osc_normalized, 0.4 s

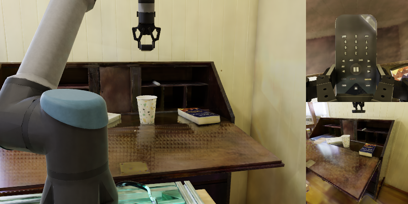R 747 -249 328, 20 -3 -98, -12 -99 0, 52. Camera -480 -62 280, 97 -17 -18, -18 -98 0

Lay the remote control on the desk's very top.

[0.406, 0.700, -0.110, 0.007, -0.001, 0.114, 0.72]
